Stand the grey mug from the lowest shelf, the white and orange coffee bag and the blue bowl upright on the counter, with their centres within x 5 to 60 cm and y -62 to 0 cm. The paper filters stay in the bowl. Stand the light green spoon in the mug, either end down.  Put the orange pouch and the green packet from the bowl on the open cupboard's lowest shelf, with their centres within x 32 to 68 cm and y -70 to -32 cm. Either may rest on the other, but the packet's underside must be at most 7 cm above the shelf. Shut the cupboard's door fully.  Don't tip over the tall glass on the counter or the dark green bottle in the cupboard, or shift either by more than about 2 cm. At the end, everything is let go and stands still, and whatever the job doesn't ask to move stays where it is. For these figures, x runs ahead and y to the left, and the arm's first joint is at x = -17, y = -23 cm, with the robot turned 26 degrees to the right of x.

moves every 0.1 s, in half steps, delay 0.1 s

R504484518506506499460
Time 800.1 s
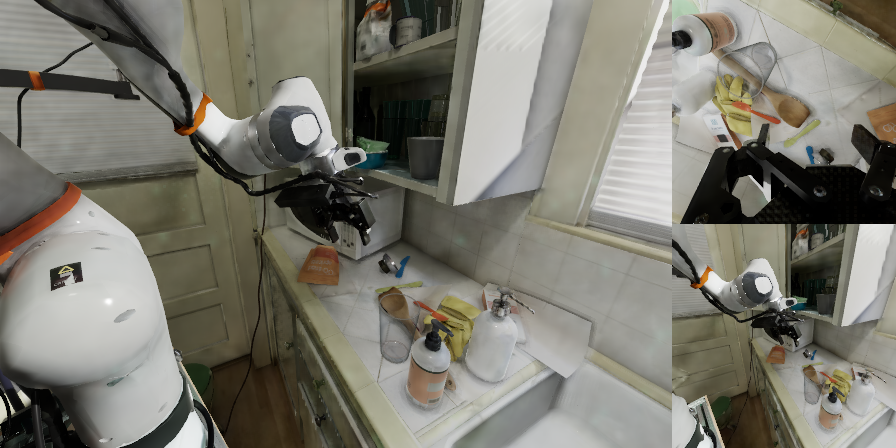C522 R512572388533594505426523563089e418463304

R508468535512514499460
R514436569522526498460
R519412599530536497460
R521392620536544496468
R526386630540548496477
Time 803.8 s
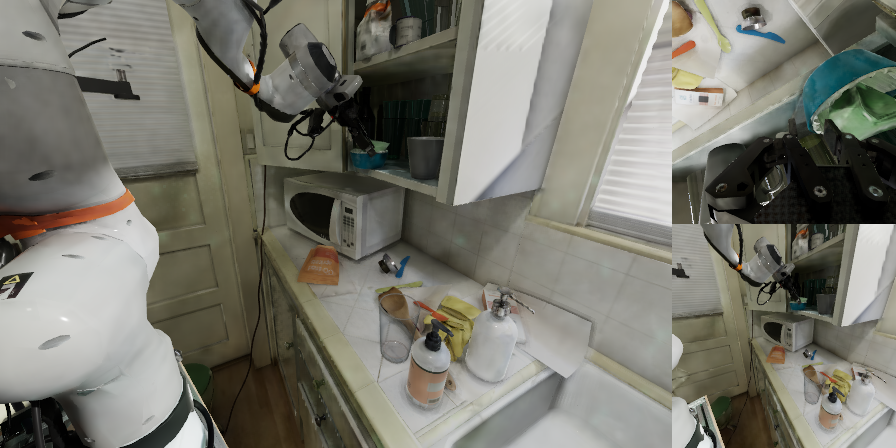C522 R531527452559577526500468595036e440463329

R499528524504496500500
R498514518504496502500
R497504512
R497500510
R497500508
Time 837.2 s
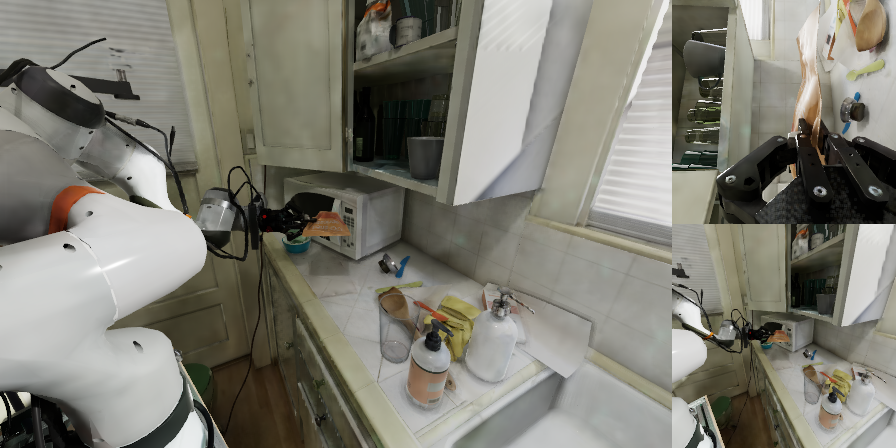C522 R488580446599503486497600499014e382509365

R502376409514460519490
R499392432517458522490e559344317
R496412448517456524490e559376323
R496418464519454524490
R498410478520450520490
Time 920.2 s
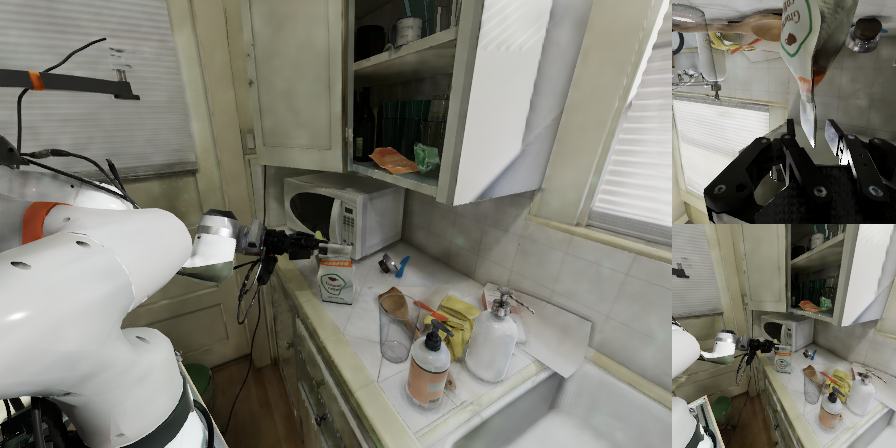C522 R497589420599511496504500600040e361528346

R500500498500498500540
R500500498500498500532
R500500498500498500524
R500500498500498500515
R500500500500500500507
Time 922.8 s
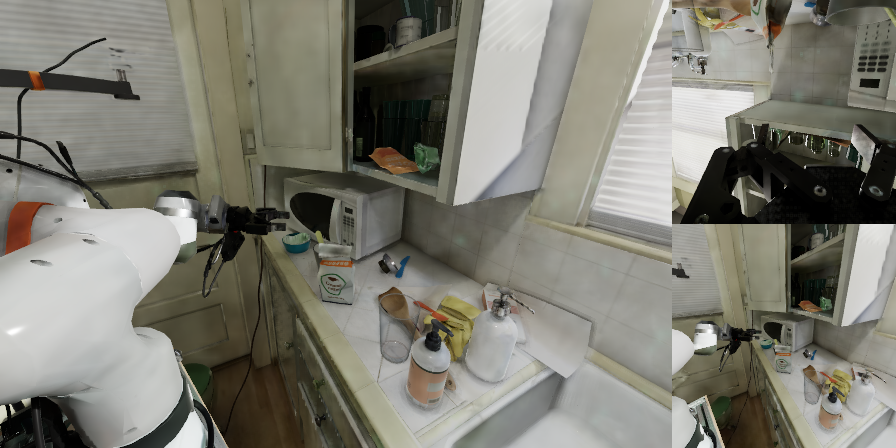C522 R469572433600507505495499600089e358521330

R391444627499490494500
R394442632499490492500
R402440637499490490500
R407440643501490490500
R416438650501490490500
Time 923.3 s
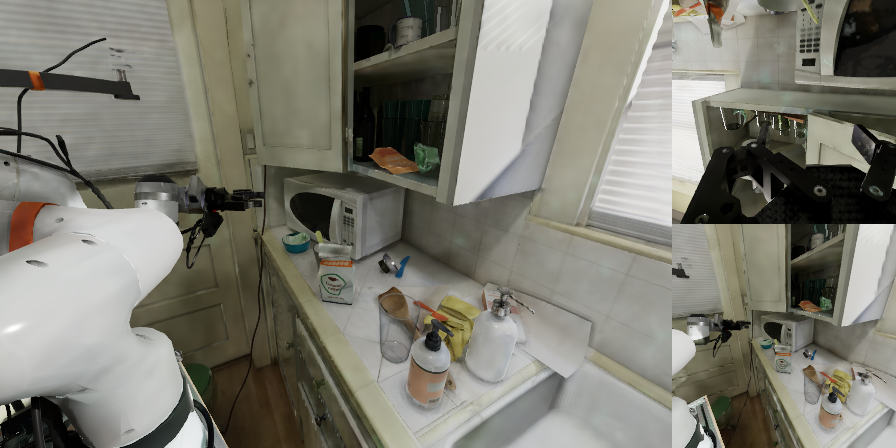C522 R447561456599505515485500599089e359522335

R423436657501490490500
R431434662501490492500
R438434668501490492500
R444434671499492494500e566542630
R449436675499492494500
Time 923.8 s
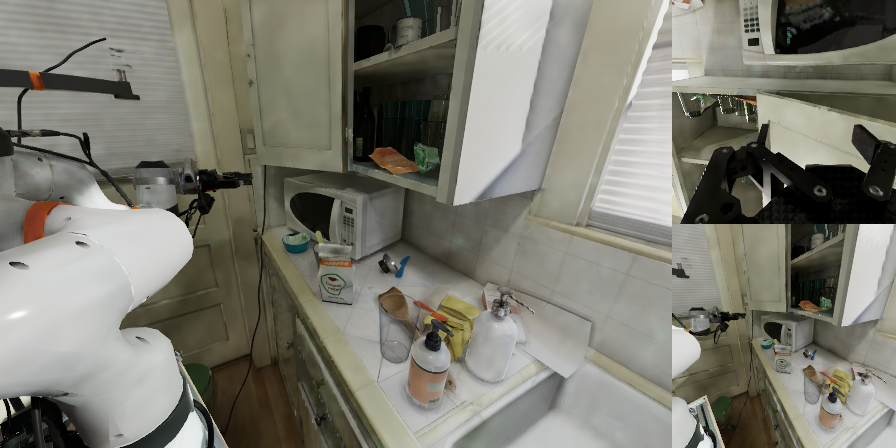C522 R434552481597503524476500597089e363526348

R452440672500492496500
R456444668502492498500
R486456648502492498500
R510464632502494500500
R541476598
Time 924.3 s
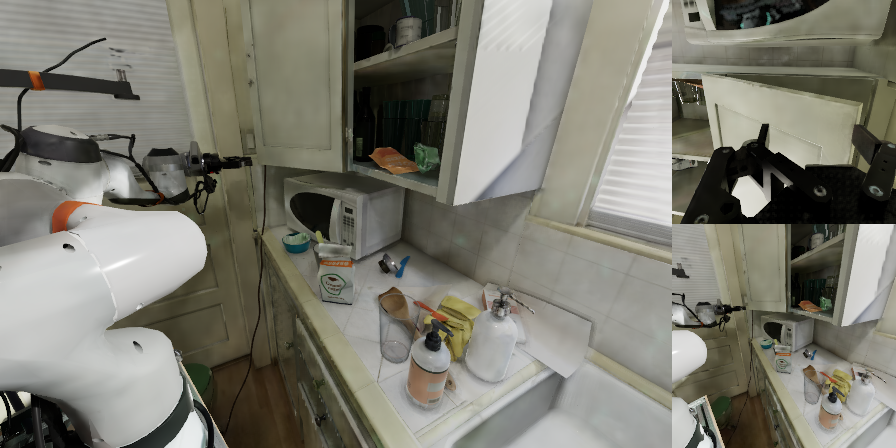C522 R427540513595500531469501595089e379533372

R562484568
R565490543
R557490528
R530490519
R511488513
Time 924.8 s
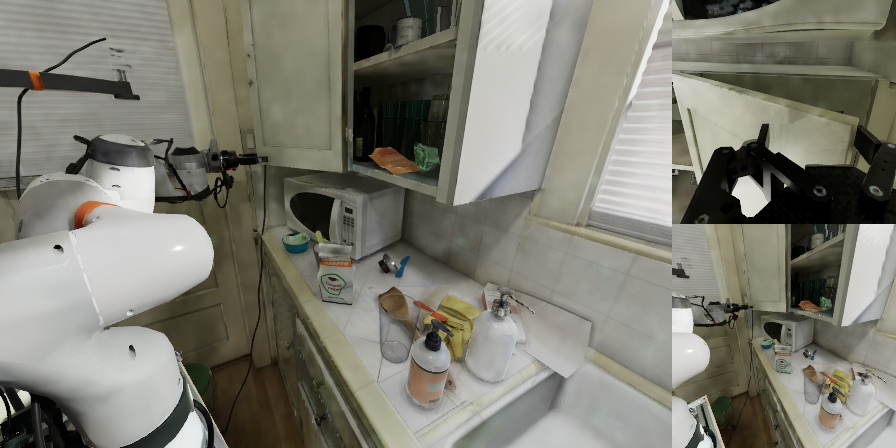C522 R439540524595499532468502595089e394537383

R499486508
R495488507
R499488506
R504490504
R508492499
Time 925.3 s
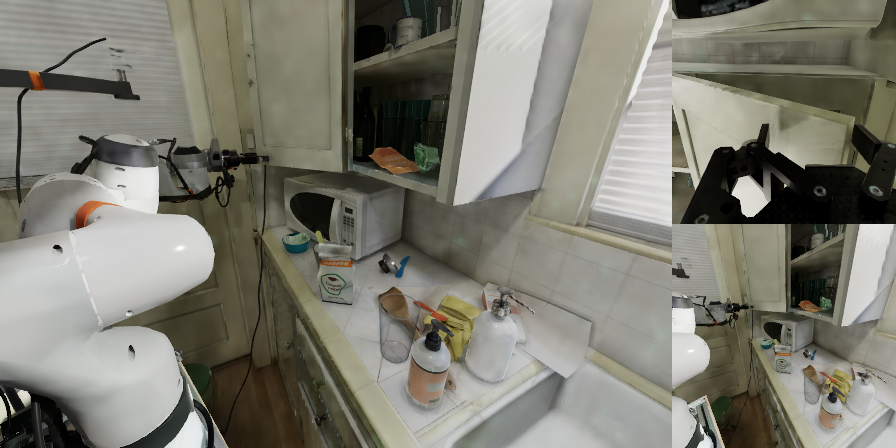C522 R439539525594500533467501594089e396537384

R506494497
R502498496
R497502494
R497504494
R498504496
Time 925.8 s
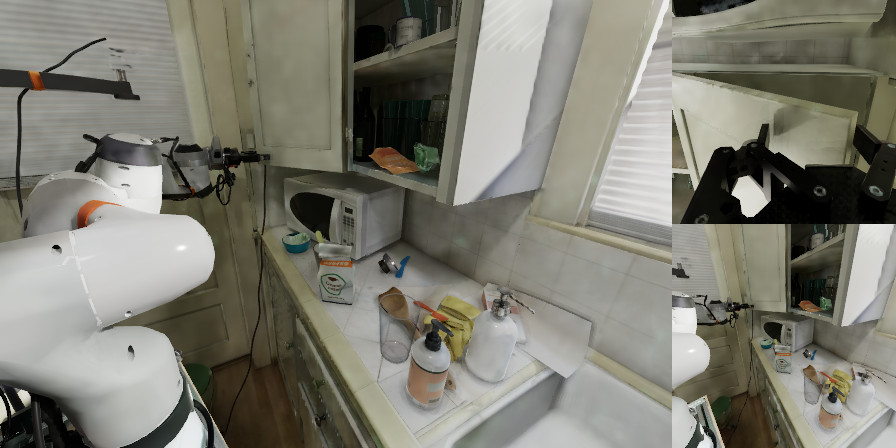C522 R440538525595500533467500595089e397536385

R500502496
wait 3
R475498491
R450498483
R418498469
R399498459
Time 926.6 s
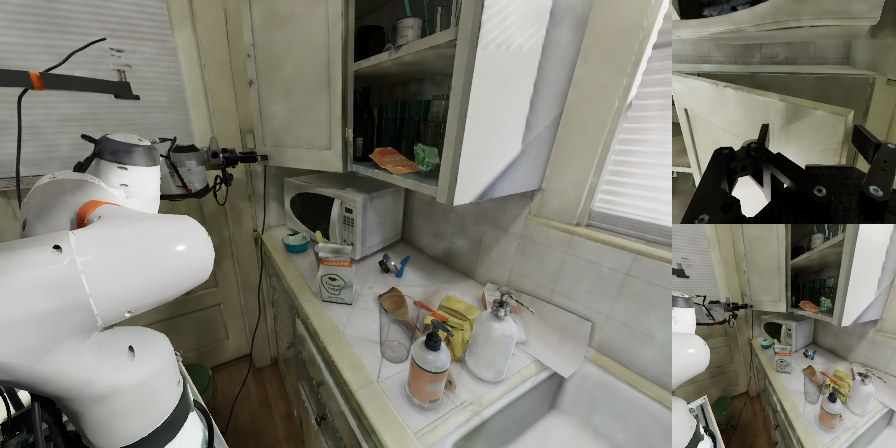C522 R438538524595501532468500595089e396536384

R431496439500498502500
R471494423500498504500
R533488398501498508500e370424375
R575482379501498508500
R609480353501498510500
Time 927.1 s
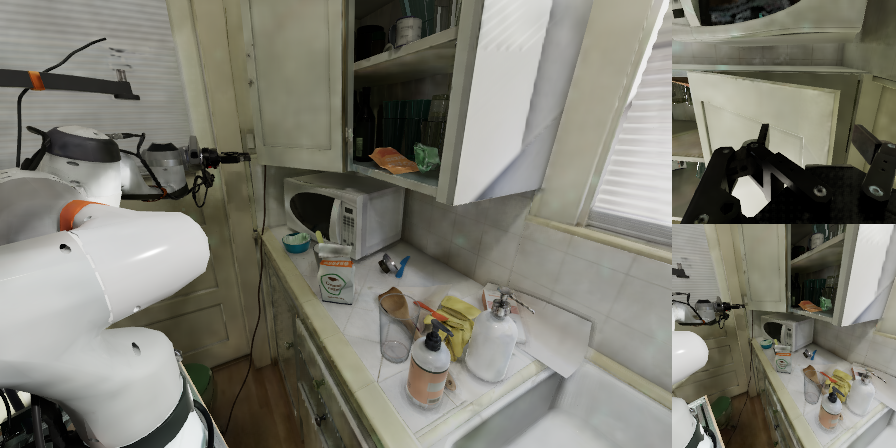C522 R424538516594502534466501594089e383533375

R636488330501500512500
R659500312500502514500
R672510302498502514500
R666510303498500514500
R642504312500496516500
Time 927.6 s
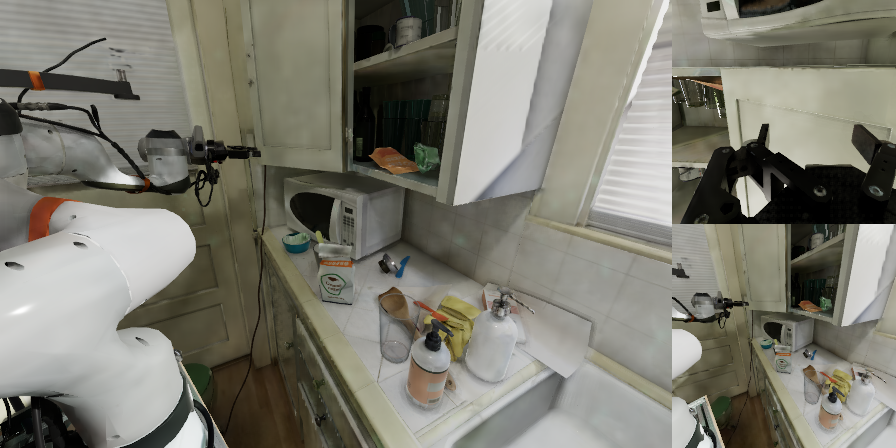C522 R439531494593507536464498593089e367518352

R621496320502492518500
R612492327504492518500e484446373
R611484333504490520500e495448382
R611476339506488519500
R613450357506484521500
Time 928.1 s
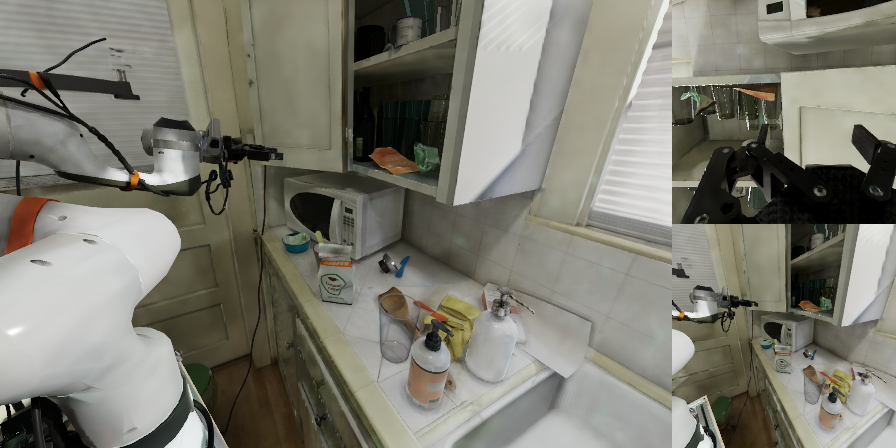C522 R463529464592515536464496593089e363508330

R613432371509480525500
R608406404512476533500
R603390432514472539500
R590376474517468542500
R579370507519464544500
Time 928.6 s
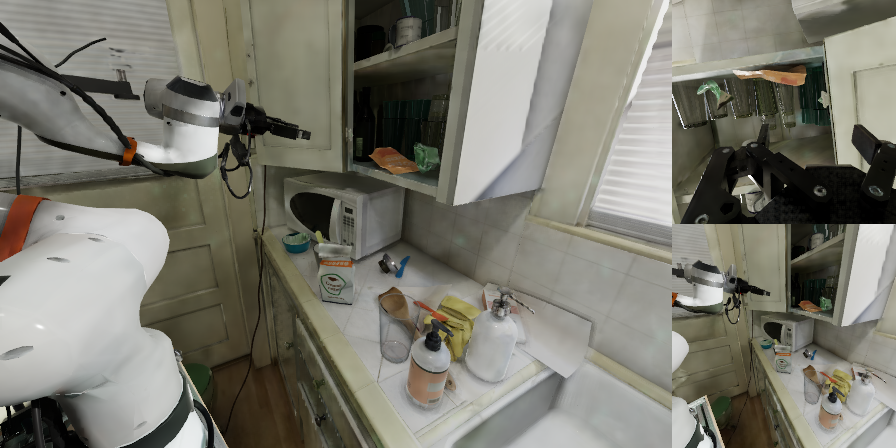C522 R486510441584525547455483588089e372492315

R568366537519462546500
R563358558521462546500
R562352570521462546500
R564350573521464544500
R564346573521466542500
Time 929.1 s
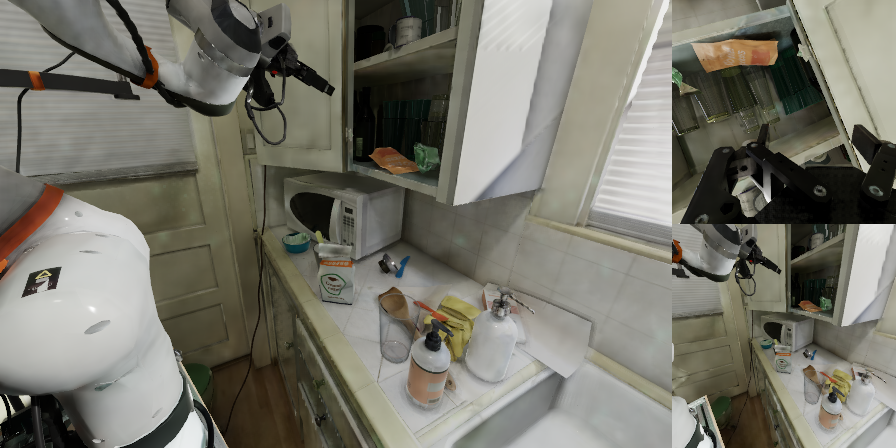C522 R498482444564536567445460574089e403469302

R562340572520468540500
R559338566520470538500
R557338558522472536500
R549360547519478528500
R542384536517484522500
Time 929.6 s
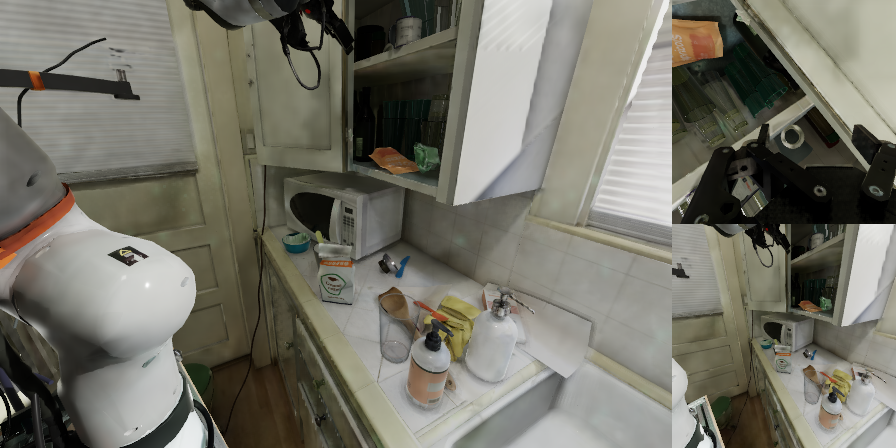C522 R508459454542541581445440558089e430462301

R531422523511492513500
R523450512507496507500
R521468504507500505500
R520476496504502504500
R519478490504502504500
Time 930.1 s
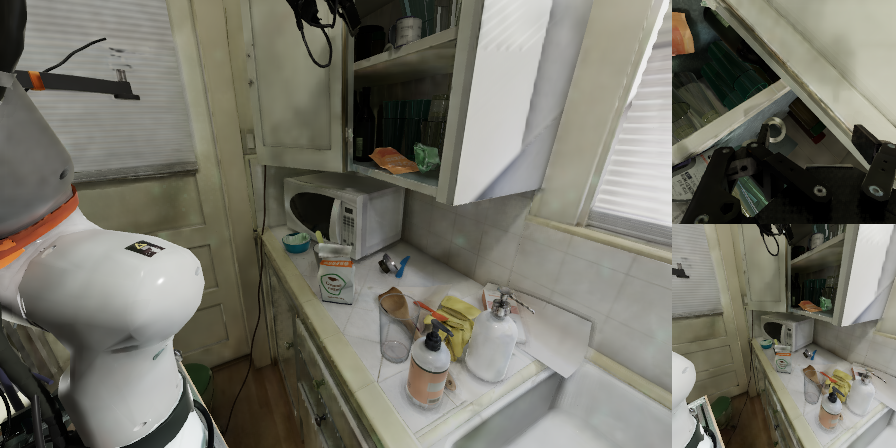C522 R511447460532540586446434551089e437462307

R519476486504502504500
R517480486504502504500
R509486491
R504496496
hold
